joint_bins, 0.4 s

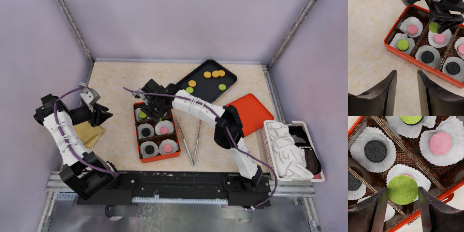R joints 56 130 121 -55 -2 -3, 288 124 116, 19 38 -90, 86 -51 -4, 43. L joints 39 68 65 -81 68 84, 236 313 253, 62 -69 -38, -75 -67 -1, 29. Camera -149 42 932, 48 0 -88, 2 -100 1

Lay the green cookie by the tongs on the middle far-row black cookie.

144 139 128 139 130 131 98 128 128 128 128 128 128 91
